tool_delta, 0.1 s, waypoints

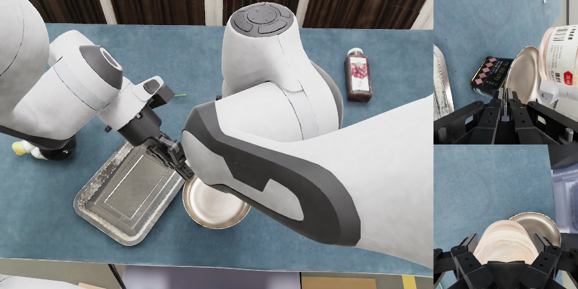R 53 614 315, 2 100 -1, -25 -1 -97, 78. L -65 683 322, 63 64 -45, 52 -77 -37, 4. Camera 811, 0 87 49, 100 0 0

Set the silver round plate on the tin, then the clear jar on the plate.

R501510498501498504460 L502498501499499499496
